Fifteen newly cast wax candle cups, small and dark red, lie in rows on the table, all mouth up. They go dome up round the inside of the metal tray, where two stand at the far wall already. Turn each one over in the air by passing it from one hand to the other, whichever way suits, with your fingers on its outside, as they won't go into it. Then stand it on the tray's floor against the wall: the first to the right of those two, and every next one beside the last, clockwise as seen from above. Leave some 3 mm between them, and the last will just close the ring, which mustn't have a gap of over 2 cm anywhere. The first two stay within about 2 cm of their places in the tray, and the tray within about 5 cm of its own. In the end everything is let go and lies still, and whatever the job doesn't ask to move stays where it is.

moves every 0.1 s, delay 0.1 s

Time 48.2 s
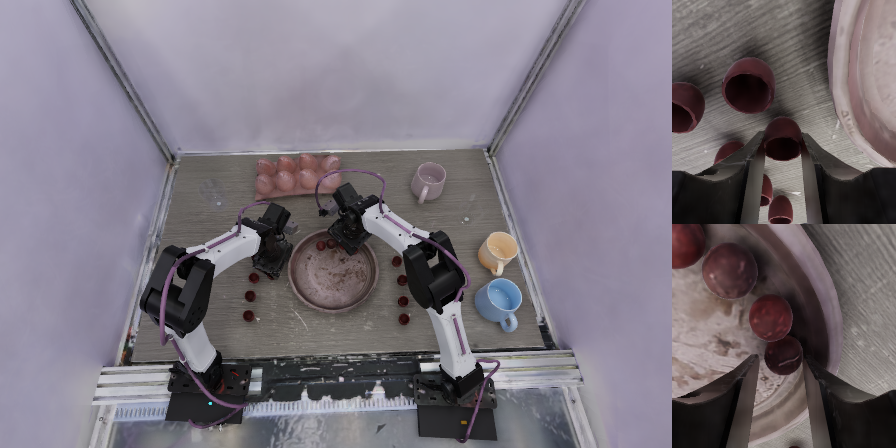C561 R513747370481596518567499574036 L454746349506598517593501463029

R500498501 L500499500500500500495
R500498501 L500499500500500500495
R500498501 L500499500500500500505
R499494502
R499490503
R499479502 L500492500
R499468502 L500485500
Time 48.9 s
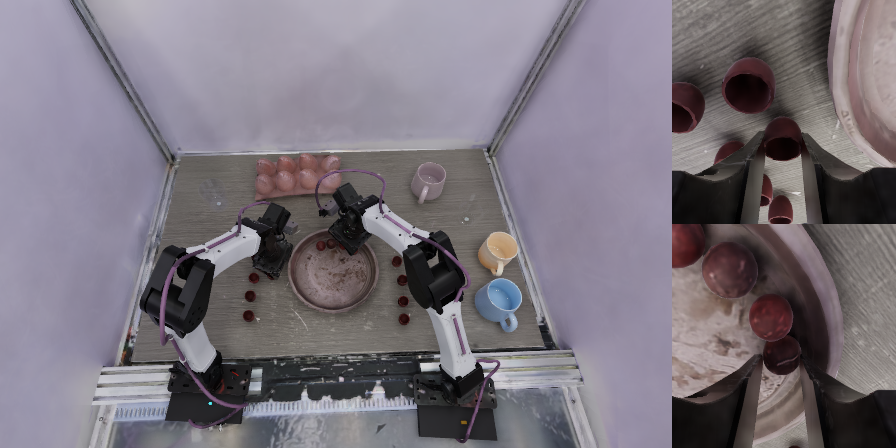C561 R513747370481596518567499574033 L454746349506598517593501463029

R500464499499501503500 L502476500503502497500
R501464496496502506500 L506467502506504493500
R502463491492504512500 L513458504513507487500
R502457490490506518500 L517457503516510482500
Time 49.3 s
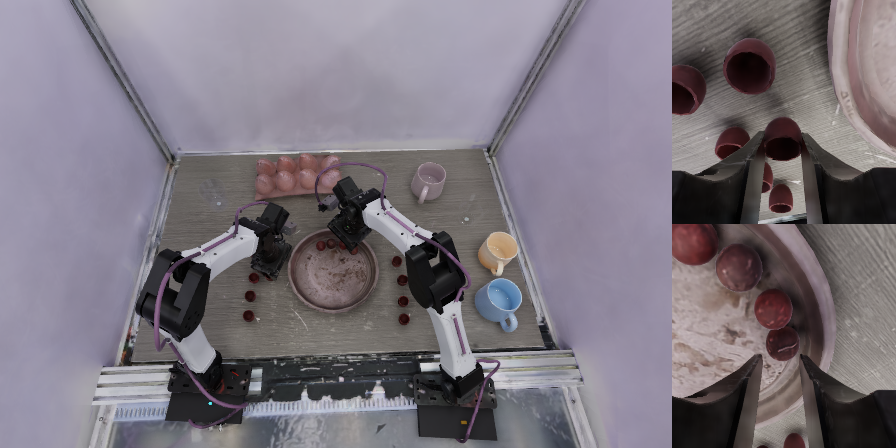C561 R512742371479596516567503574033 L454742348507598518593500463029

R499453489490507522500 L521461498517513480500
R497450486489507525500 L524467497517514479500
R493448483489507526500 L527470498517515478500
R491449480489507526500 L530469500519516477500
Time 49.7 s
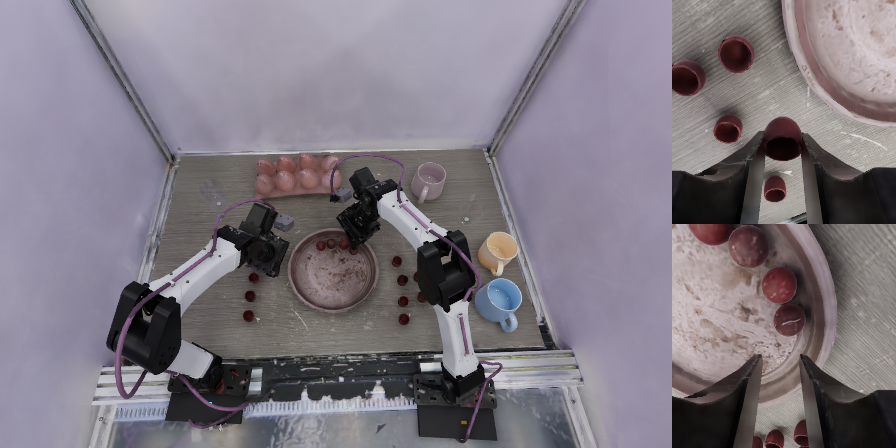C561 R515735369463593507570523567033 L458730346524592531589492455029

R491452478488507526500 L533468501520517477500
R492455475486507526500 L535466501521517476500
R494459472485506526500 L537464502522517476500
R494461471484506526500 L537464501522516476500
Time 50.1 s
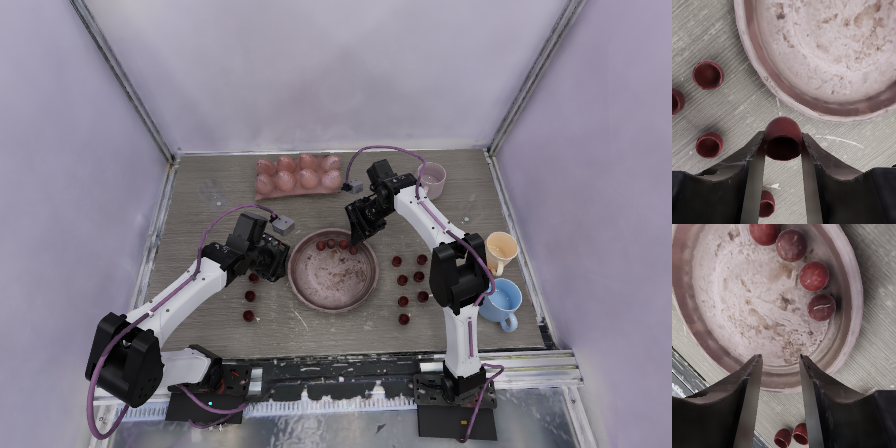C561 R514725366444583502567545559033 L464724343544580541581484444029

R493460470484506527500 L537463501523516476500
R492458472485506527500 L538461501523516475500
R491456474486506528500 L538460501523516475500
R490456477488506528500 L539458501524516474500
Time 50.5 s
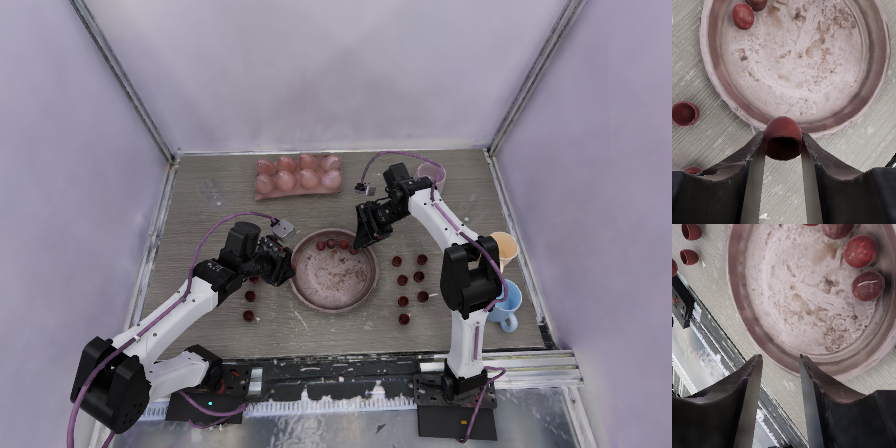C561 R514719359428569494560567544033 L472717341563562547570480432029

R490456478489507529500 L539457499524516474500
R489456478489506529500 L538455498524516473500
R489455479489506529500 L538453498524516473500
R488455481490506529500 L538451497525516473500
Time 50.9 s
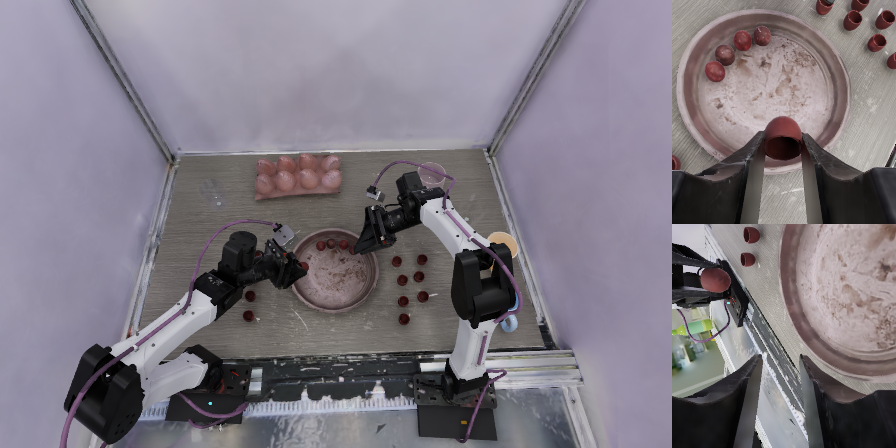C561 R513713352414551492547584529033 L481712340578541547558480421029

R487456481490506529500 L539451496525515473500
R487457481490506529500 L539453496525515473500
R486459486492505527500 L533459497523514475500
R487462492495503524500 L526463498521512477500
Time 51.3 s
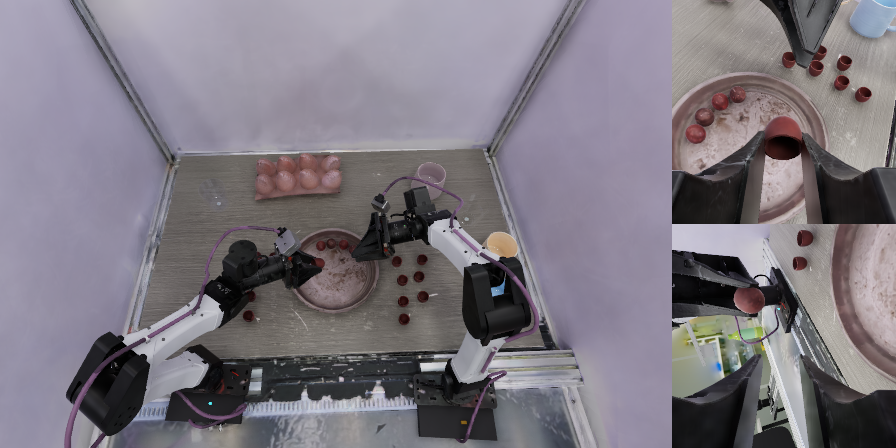C561 R511707345405530495529595512033 L491704339590517541544485411029

R488464497497502520500 L519463498519510480500
R489467498499500517500 L516465496518508482500
R492470497501499513500 L511469496515506486500
R491473495503498511500 L510476495513506488500
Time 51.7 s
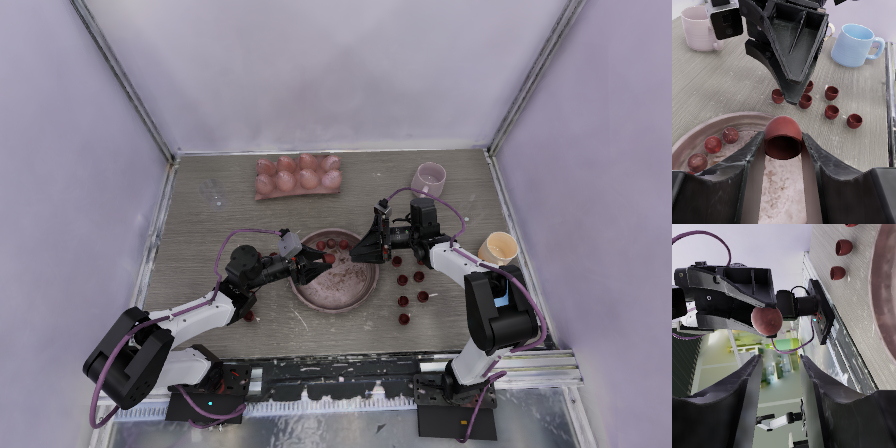C561 R509703345401514501514599501033 L496699340593499536535490407029

R490478493502498510500 L509481497511506489500
R489483491500499510500 L510484497511506489500
R489488491499499509500 L509486497510506490500
R491491494500499506500 L506484496509504492500
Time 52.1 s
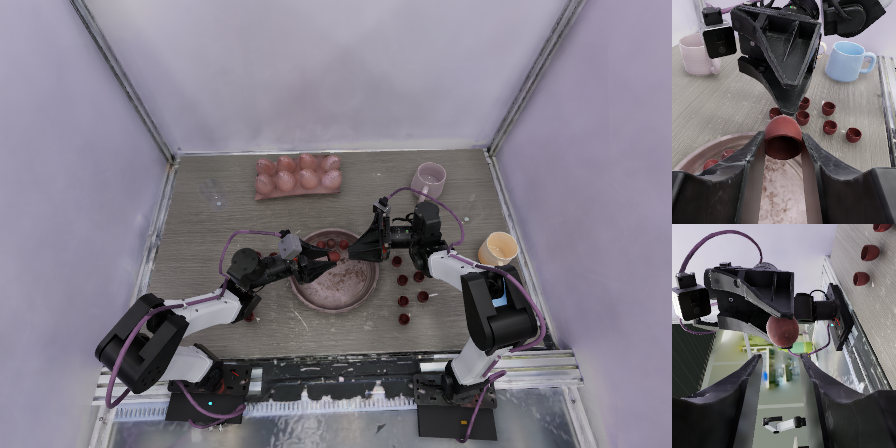C561 R507699344400505501505600501033 L499698340594490532531494405029

R493493497500499504500 L503484495508503493500
R495494498 L502485496507502495500
R495497498 L501488496506502496500
R495499498 L501491497505502497500
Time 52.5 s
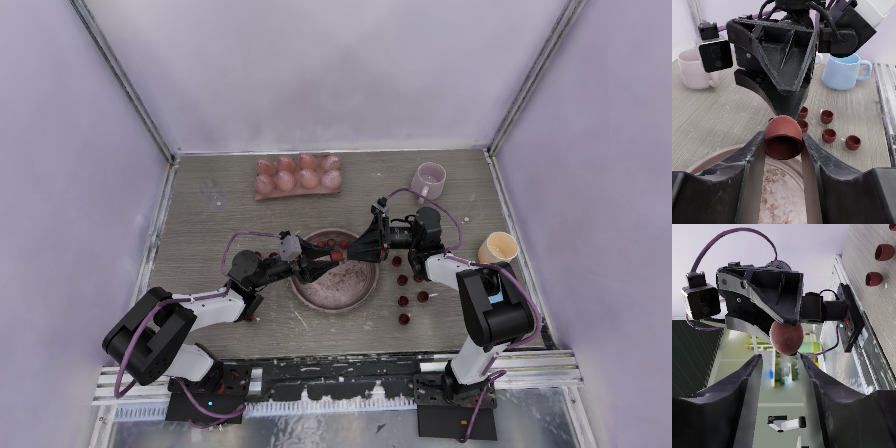C561 R506697343400501501501600501033 L500696340594486530530496405029

R495500498 L501492497504502497500
R496501498 L501493498504502497500
R497502500 L500496499502501498500
R499502500
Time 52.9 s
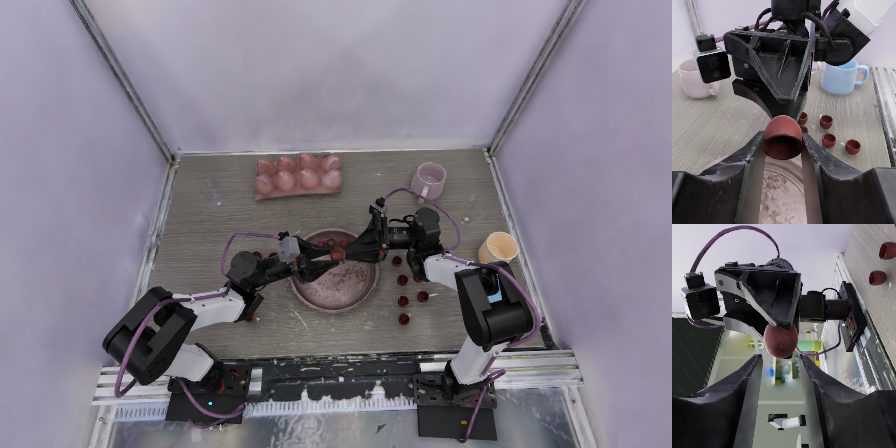C561 R505696342400500499500600501033 L501694339594482528528499404029

hold
hold
L500502501
L500502501
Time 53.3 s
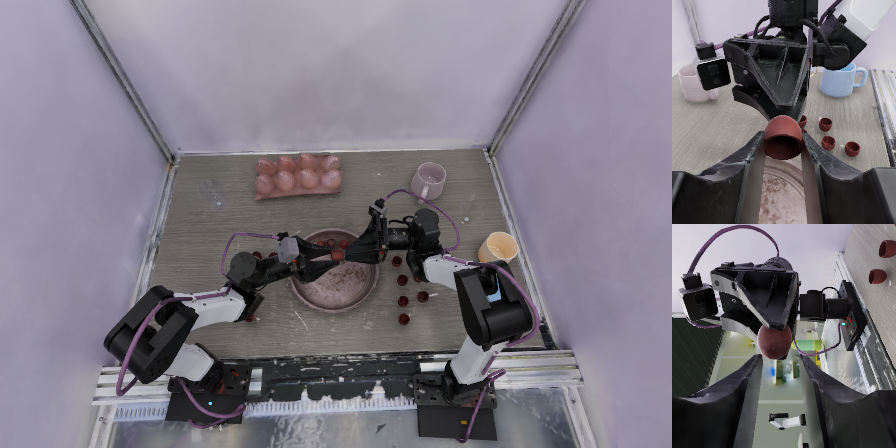C561 R505697342400500500500600500033 L501693339594481527527500404029

L500502501
L500502501
L500502501
L500502501
L500502501
L500502500
L500502500
L500502500
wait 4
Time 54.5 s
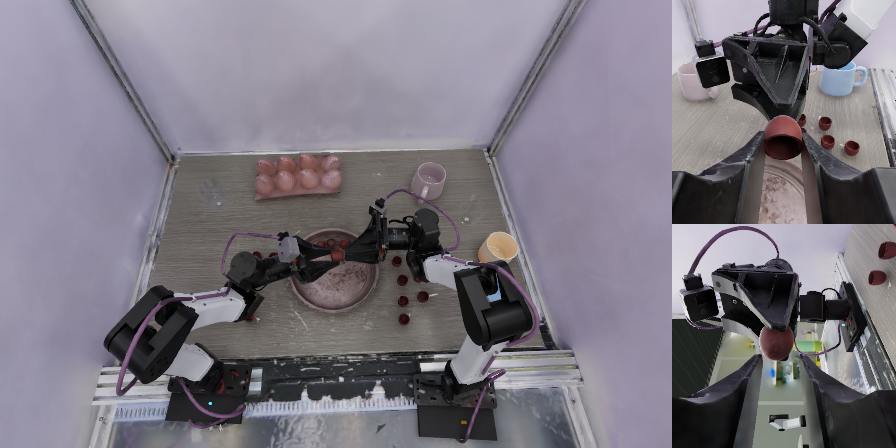C561 R505697342400500500500600500033 L501693339595482527527499404029

hold
hold
R495499499501500499515
R492499498501500499515
R489499497501500499512
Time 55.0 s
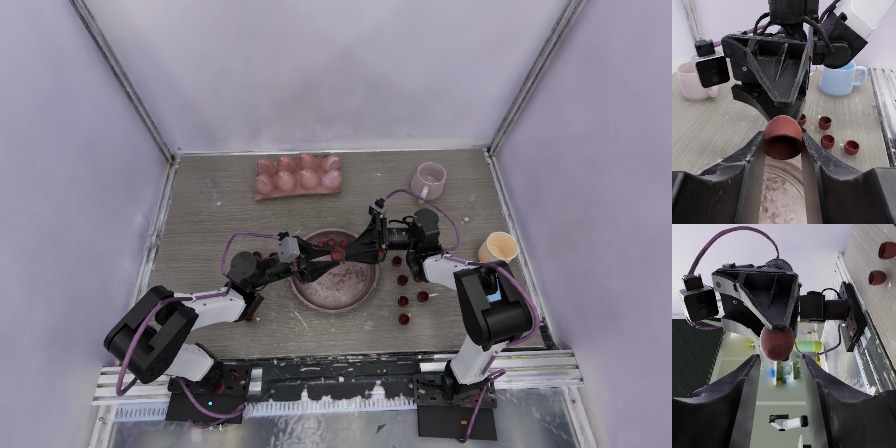C561 R505697342400500500500600499041 L501693339595482527527499404029

R492498498
R493496499
R494496500503501500500
R492496499503501500500
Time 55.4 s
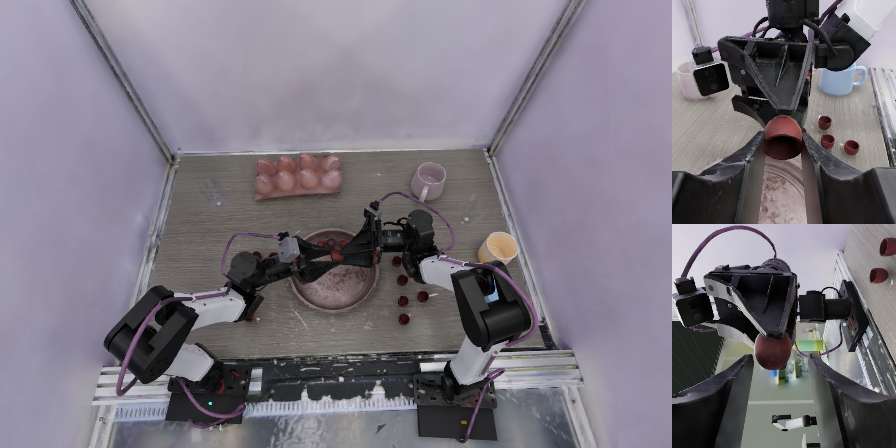C561 R502698341400501499501600498047 L501694339595482527527499404029

R491496499503500500500
R494495499503501500500
R497495501503501500500
R499495502503501500500
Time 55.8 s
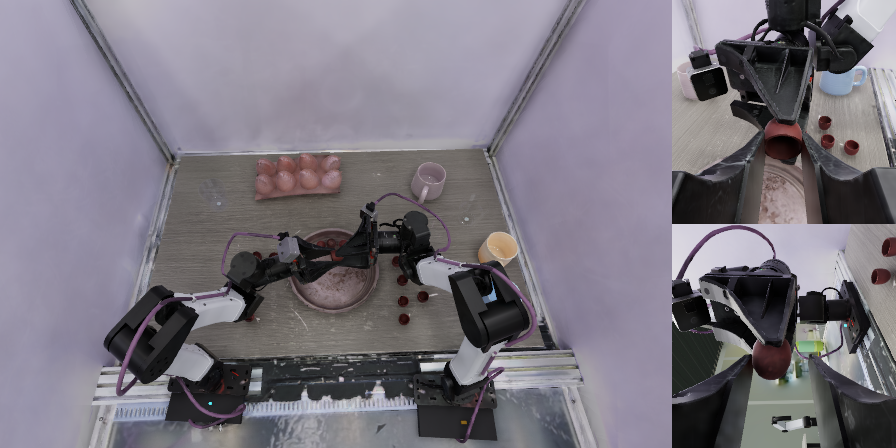C561 R499698340400501499501600498047 L501694339595482527527499404029

R500495501503500500500
R500495501504500500500
R500495501504500500500
R500494501504500500500
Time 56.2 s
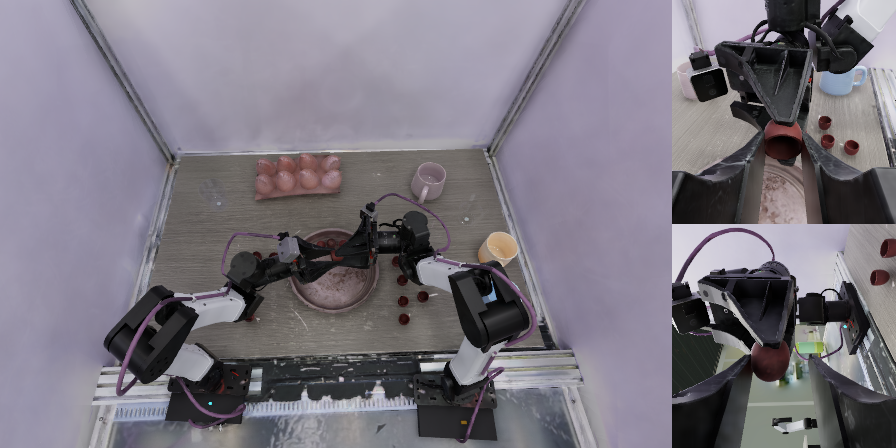C561 R499698340400502500502600497047 L501694339595482527527499404029

R500494501503500500500
R500494501503500501500
R500495502
R500496502
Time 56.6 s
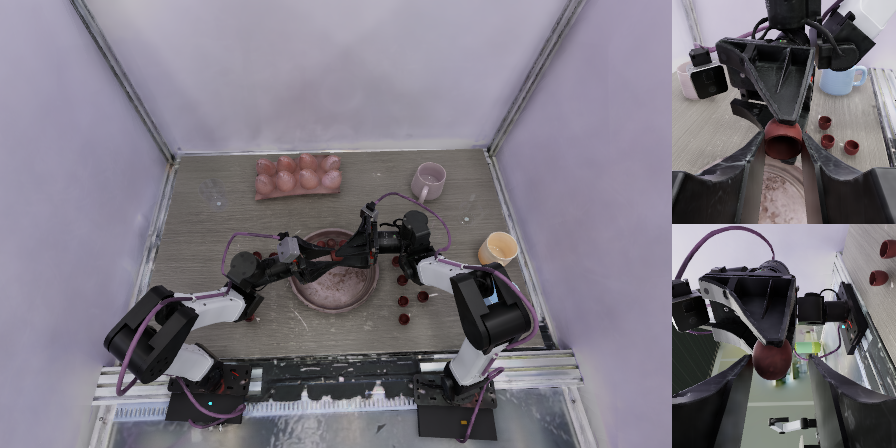C561 R499698340400502500502600499047 L501694339595482527527499404029

R500497502
R500498501
hold
R500499501500500500475
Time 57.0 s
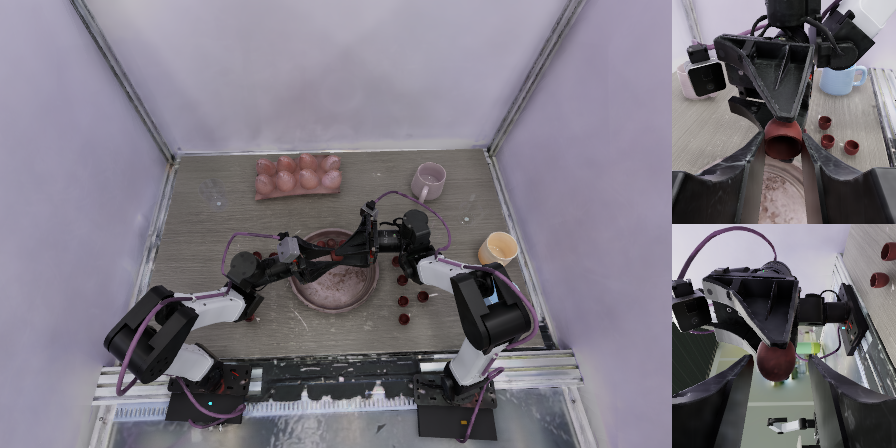C561 R499697340400502500502600501047 L501694339595482527527499404029

R500500500500500500475
R500501500499500500482
R500501500499500500494
R500501500499500500494
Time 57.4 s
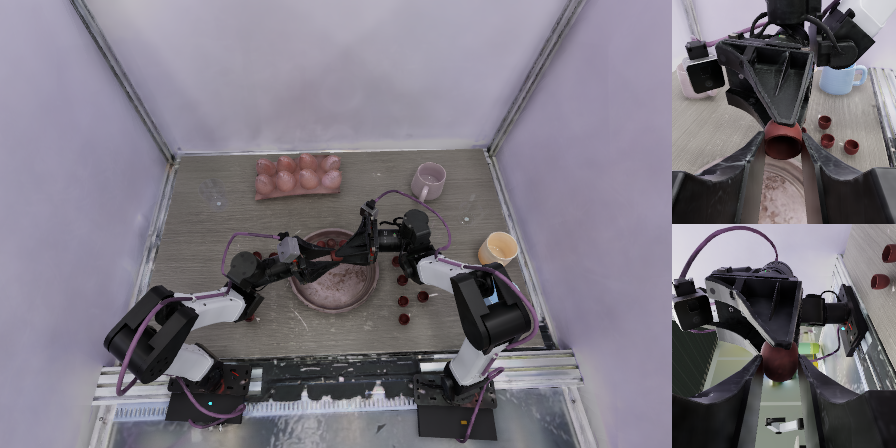C561 R499696340400501500501600502029 L501694339595482527527499404029

R500501500499500500494
R500501500499500500504
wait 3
R501501500 L499499500501500500522
R502501501 L498499500501500500522
R507503502500500497500 L492501500499499503517
R512504504501500494500 L485502500497498505500
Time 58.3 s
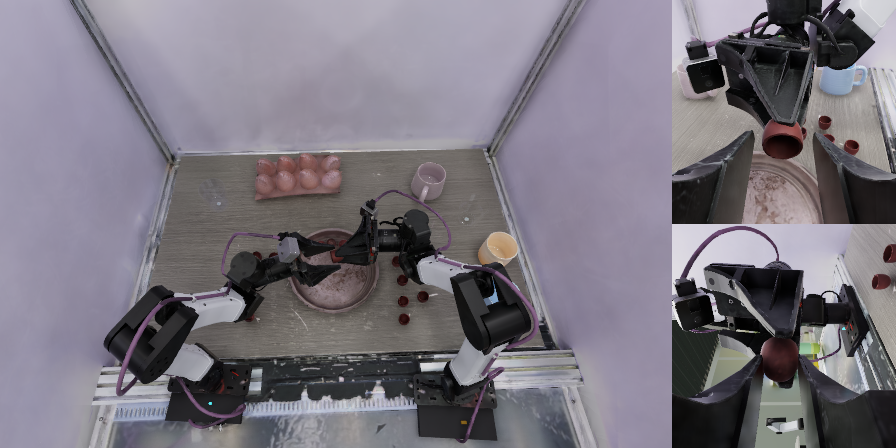C561 R499696341400501500501600501029 L501694339595482527527499404050

R517508507504499487500 L476506502494496511500
R523509510507498482500 L470512506491494517500
R525513509509496478500 L467522511487493522500
R525523504507495475500 L469531513484493526500
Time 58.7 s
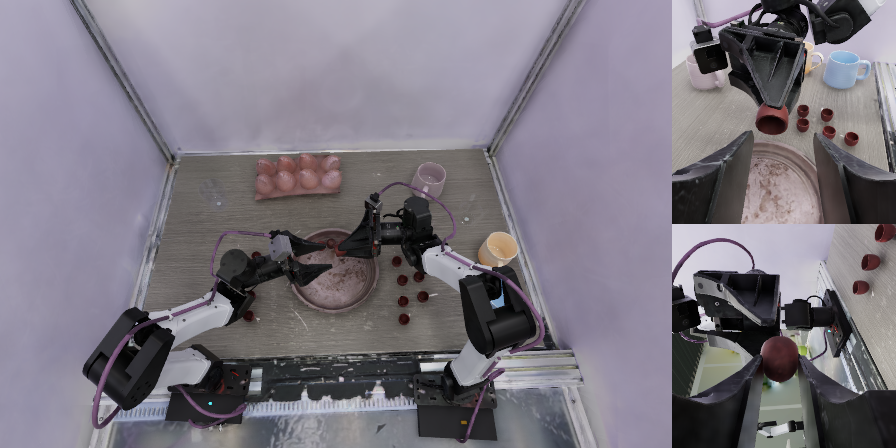C561 R502696346401510502510599507029 L494692339594489532532498405051

R524534501504495472500 L472535516482494527500
R524541502504496469500 L472534516482494527500
R524547503503496468500 L472534514483494527500
R523550501501496468500 L471532512483494527500
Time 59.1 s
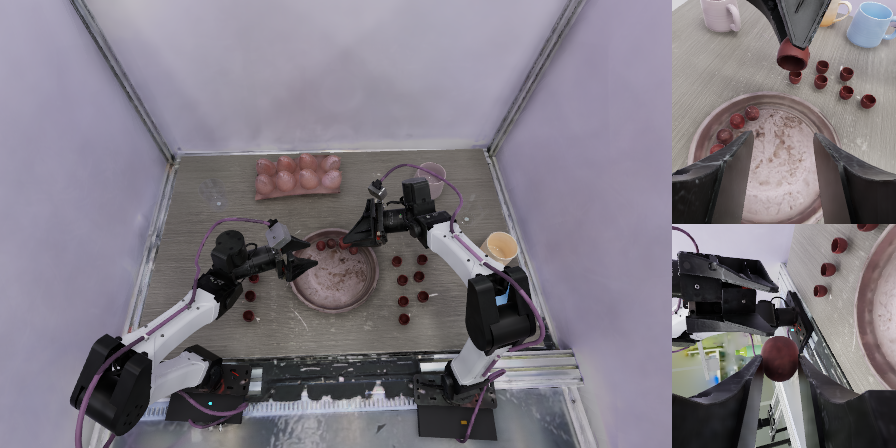C561 R506698352405530503530593520029 L485699344591515539540492409051

R522548498500496469500 L471530513484494526500
R520543500502496471500 L469532515484493526500
R517539502503495472500 L468535516484493527500
R515537503504495472500 L468534514484493527500
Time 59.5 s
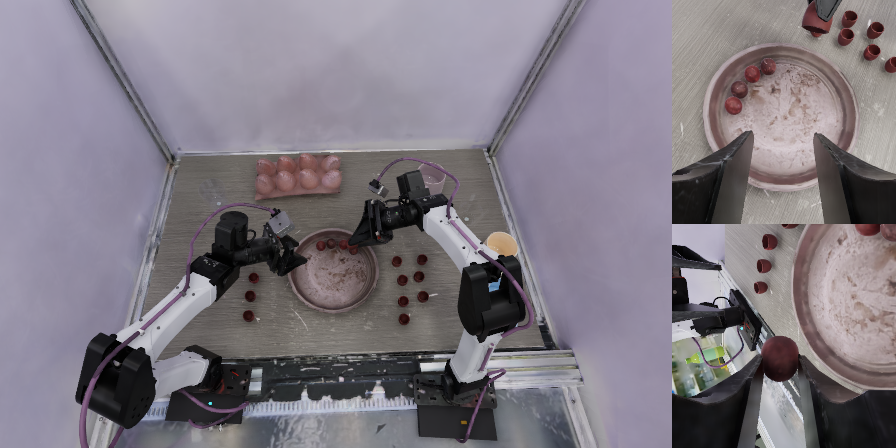C561 R511709356416555506554580525029 L478706348582540540548488413051

R511537502504495472500 L469530515485493526500
R511537501504495472500 L469528515486493526500
R511536502504495472500 L469528515486493525500
R512536505504496472500 L469528515486493525500
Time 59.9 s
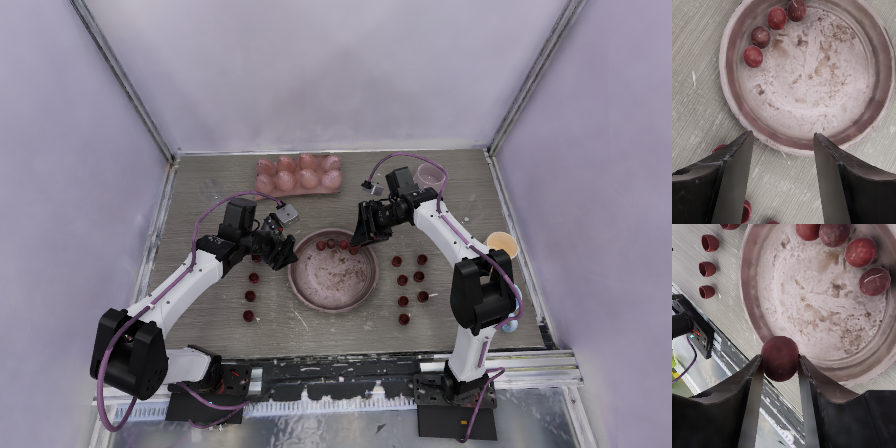C561 R513717360432573509571562532029 L471715353567564537557488419051

R513536505504496472500 L470528515486493525500
R513536504504496472500 L470527515487493525500
R513535503504496472500 L471526514487493525500
R512532502504496474500 L473524511488493523500
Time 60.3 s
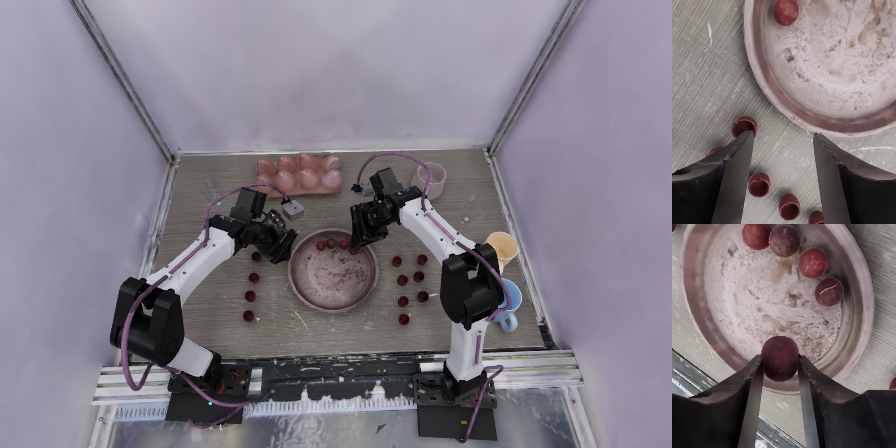C561 R514726363451586515583541538029 L464724358549582531565490424051

R512526500503496478500 L477518507490495519500
R512523498502496480500 L481515504491495517500
R511519499502496482500 L484511503491496516500
R509517499502496483500 L487510504492496514500
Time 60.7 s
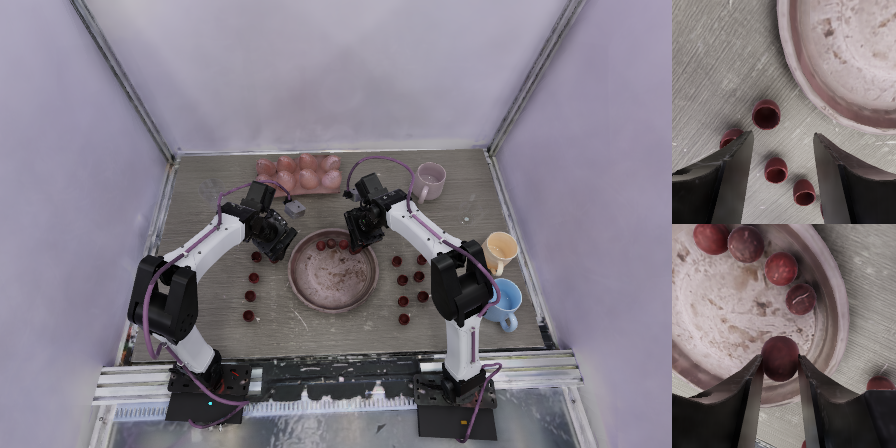C561 R516732365467593519588522541029 L459731361532592525570495429051

R508516498501496485500 L489509502492496513500
R507512496500497489500 L492505498494497509500
R507511496500497489500 L493504498494497508500
R507511496500497489500 L494503498494497508500
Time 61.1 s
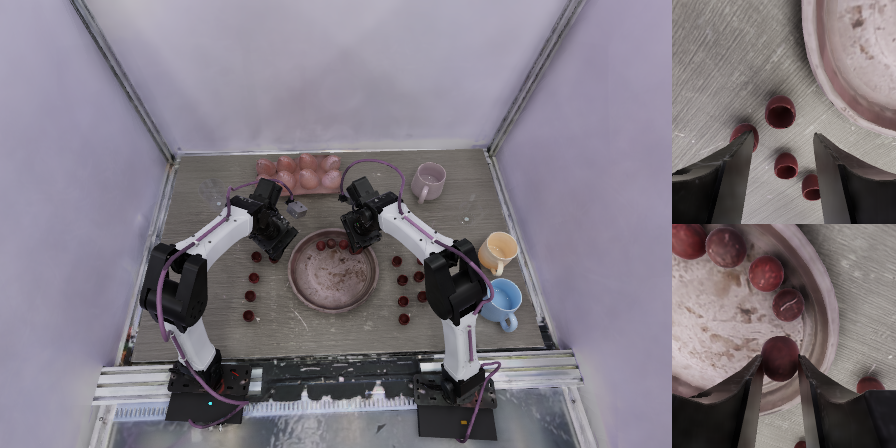C561 R516735366477595523590512543029 L456734362521596520572499431051

R506513496500497489500 L495505500494496508500
R505514496500496488500 L496507499493496509500
R505512496500497490500 L496505497494497507500
R505509497499497493500 L496501497495497505500
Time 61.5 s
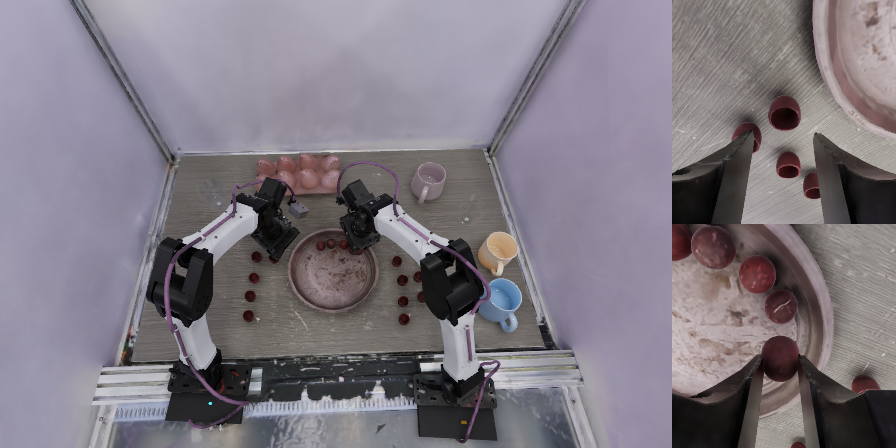C561 R517737366484596525590504543029 L455736363515597517573501432051

R505506497499497495500 L496498497497498503500
R505506497498497496500 L497496498497498503500
R505506497498497496500 L498496498497498502500
R504506496498497496500 L498497498497498502500
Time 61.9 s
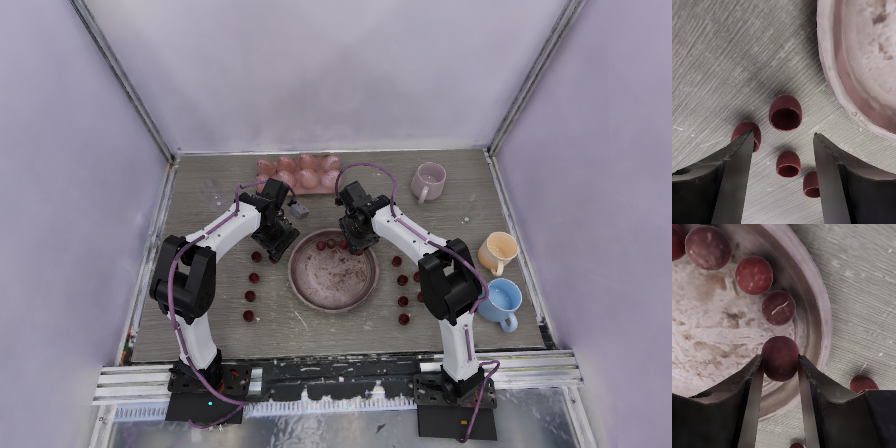C561 R517738366486596526590502544029 L455737362512598516574502433051

R504505496498498497500 L499498498
R503503496498498497500 L498501497
R502501496 L499501497
R501501496
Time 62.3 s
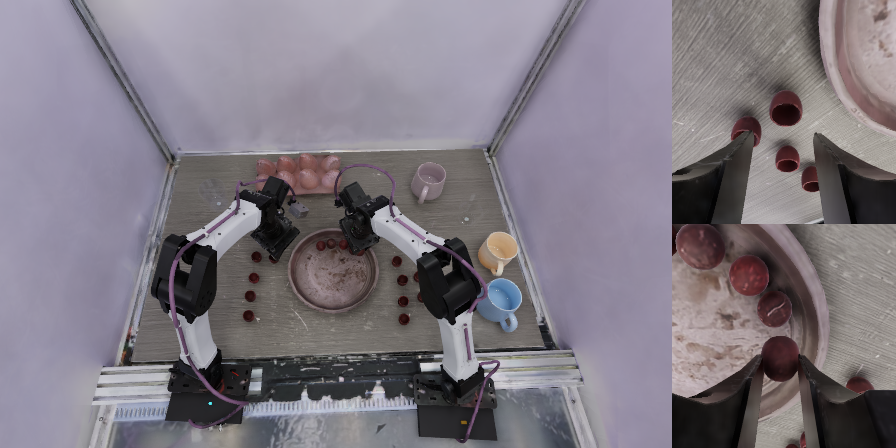C561 R518739366488596525589500545029 L455736362511598514575501434051

R501501496
R501500497
L501499502
hold
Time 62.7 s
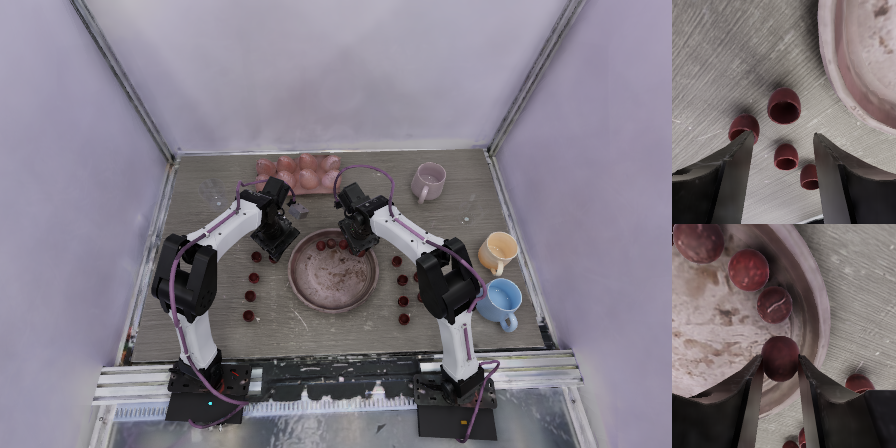C561 R518739365489596524589499546029 L454736362510599513575501434051

hold
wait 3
R500505500 L501506501
R500510499 L502513501501501500500
R500514499 L502517501
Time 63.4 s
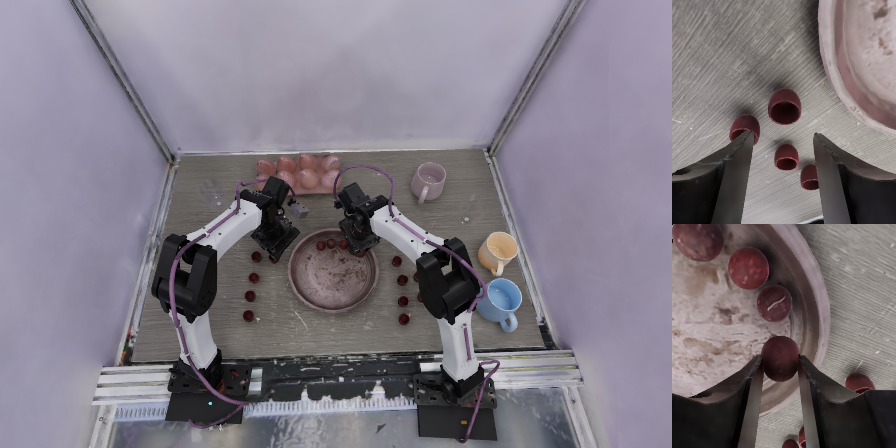C561 R518739365489597524589499546029 L455736362511599514575501434051

R501517499 L502520500
R501519498 L499520497
R501519497 L498519496
R501517498 L497518496
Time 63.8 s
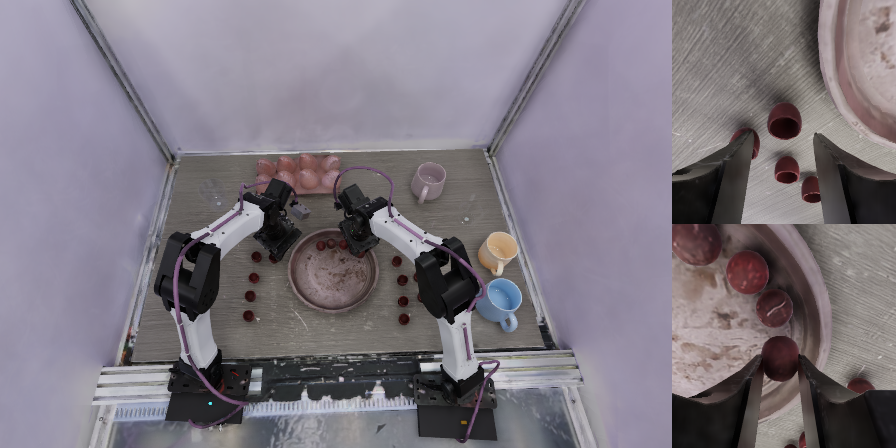C561 R518741365489596524589499546029 L456739363511598515575502434051

R501516498 L497518496
R501516498 L497518495
R501517498 L497518495
R501515498 L497515495
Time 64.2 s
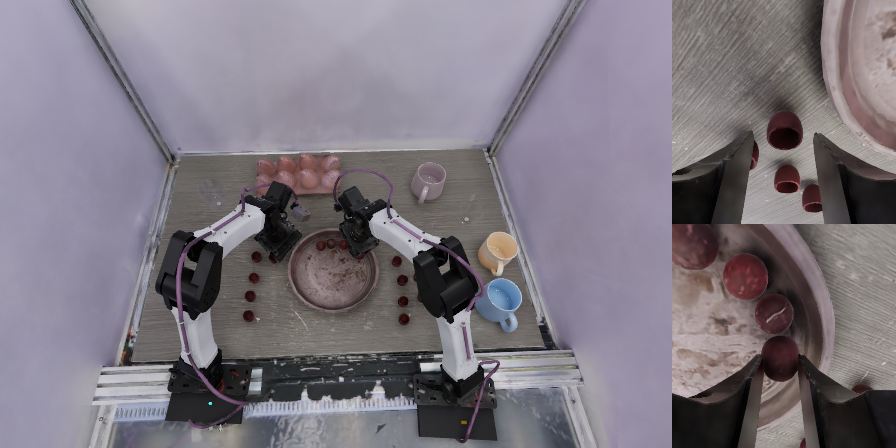C561 R518743365489596524589499546029 L456742363511598515575502434051

R501513497 L497512495
R502510497 L497510495
R502509497 L497509494
R502508497 L496509494
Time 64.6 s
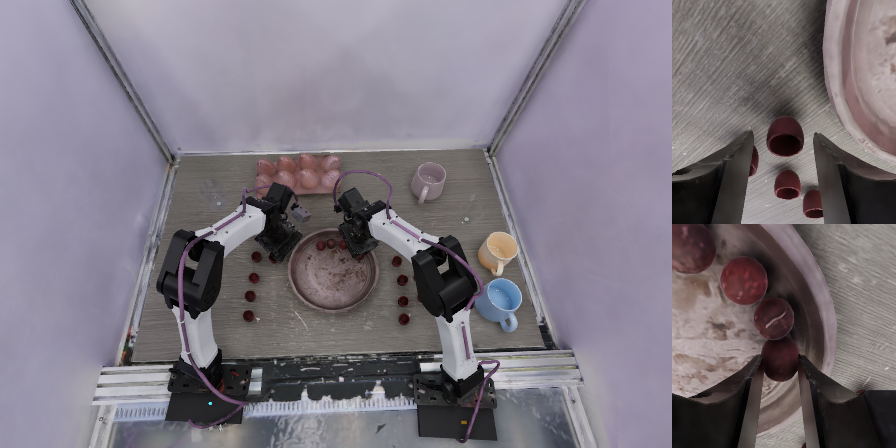C561 R518745365489596524589499546029 L456744363511598516575502434051

R502508497 L497507494
R502507497 L498504497
R500503499
hold
